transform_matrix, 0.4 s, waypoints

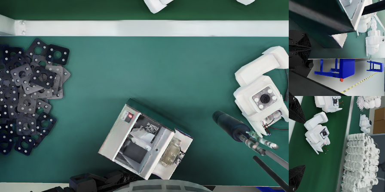R 374 -339 230, 78 21 -59, 26 -97 -1, 92. L -7 65 42, 7 -83 -55, -100 -8 0, 0. Camera 276 19 809, -9 3 -100, 0 -100 -3
right matrix: 0.576 0.256 0.776 0.374 0.148 -0.967 0.210 -0.339 0.804 -0.006 -0.595 0.230; gripper: 0.092
left matrix: 0.041 -0.997 0.066 -0.007 -0.550 -0.078 -0.832 0.065 0.834 -0.003 -0.551 0.042; gripper: 0.000

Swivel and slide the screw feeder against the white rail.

left matrix: 0.046 -0.996 0.071 -0.008 -0.552 -0.085 -0.829 0.060 0.832 -0.001 -0.554 0.034
